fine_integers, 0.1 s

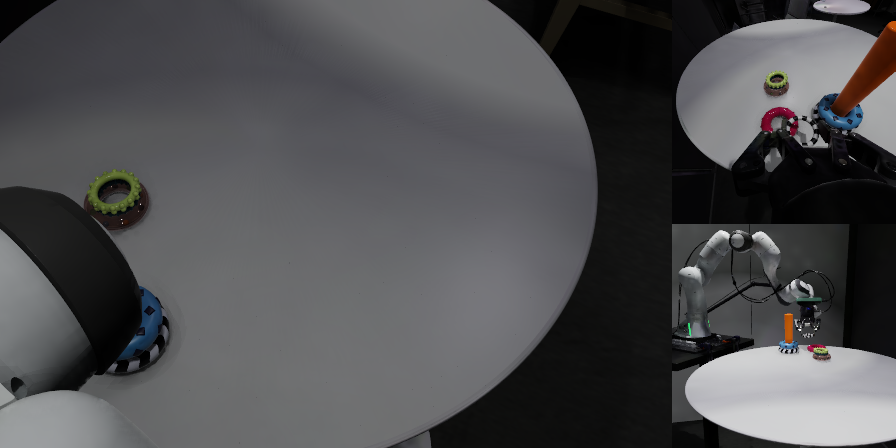R 630 159 81, 36 -67 -65, -90 -44 -4, 60. Camera -2 -7 938, 55 -19 -81, -34 -94 -1
63030,15911,8149,21340,-13623,10195,5961

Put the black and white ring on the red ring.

68012,15965,5955,21034,-13341,9786,1941
